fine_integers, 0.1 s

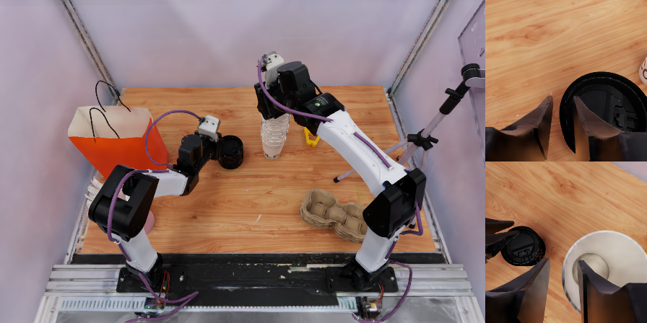R 428 -28 284, 72 47 -52, 55 -83 1, 27. L 432 120 107, 89 -39 -25, -40 -92 0, 20. Camera -166 22 945, 52 2 -85, 0 -100 -2
42847,-2824,28402,-24069,-7296,-13634,2716,43238,12007,10676,22504,-4701,17510,2021

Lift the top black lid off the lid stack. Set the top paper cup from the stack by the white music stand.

42946,-2735,28211,-24183,-7209,-13579,2640,43343,11979,10758,22518,-4635,17511,2050
